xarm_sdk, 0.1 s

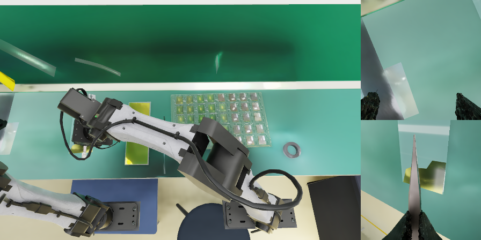R 212 281 84, -2 55 -83, 2 -83 -55, 9. L 259 531 139, 40 -14 -91, -37 -93 -3, 71. Camera 25 11 722, 36 -1 -93, -2 -100 1
right.set_servo_cartesian([212.2, 280.5, 84.3, -146.5, 0.0, 1.6])
right.set_gripper_position(79)
left.set_servo_cartesian([258.6, 531.0, 139.1, -178.4, -24.8, -22.7])
left.set_gripper_position(643)

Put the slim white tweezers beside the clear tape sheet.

right.set_servo_cartesian([200.6, 328.4, 68.7, -145.0, 0.6, 0.2])
right.set_gripper_position(0)
left.set_servo_cartesian([255.2, 558.1, 148.8, -180.3, -27.2, -20.8])
left.set_gripper_position(648)
